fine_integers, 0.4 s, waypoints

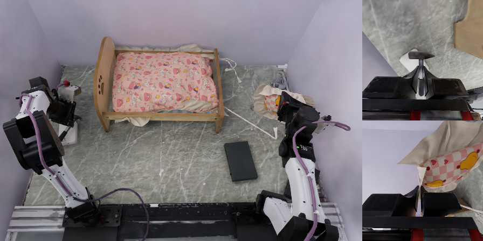R 343 -373 281, 92 -34 -18, -18 3 -98, 5. L 359 439 72, 34 -17 -93, -34 -94 5, 13. Camera -173 19 969, 52 -3 -86, -2 -100 3
34292,-37327,28102,-11675,16058,-13665,537,35874,43936,7154,29302,-4979,5585,1288

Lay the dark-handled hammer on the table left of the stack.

35777,-35623,34505,-12500,14296,-12738,0,29942,44162,10210,29742,-4686,7123,0
